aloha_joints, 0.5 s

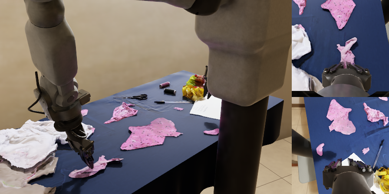R joints 43 6 -114 131 41 -35 -21, 256 -188 91, 9 37 -93, 97 -25 0, 23. L joints -54 -21 140 -104 -28 2 26, 276 352 14, 1 -31 -95, -100 -1 -1, 11. Camera -498 880 625, 66 -65 -39, -70 -71 0
[-0.945, -0.367, 2.449, -1.808, -0.485, 0.037, 0.451, 0.13, 0.749, 0.109, -1.994, 2.288, 0.710, -0.608, -0.360, 0.26]

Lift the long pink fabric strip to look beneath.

[-1.038, -0.290, 2.554, -1.874, -0.410, 0.065, 0.449, 0.13, 0.749, 0.109, -1.994, 2.288, 0.710, -0.608, -0.360, 0.25]
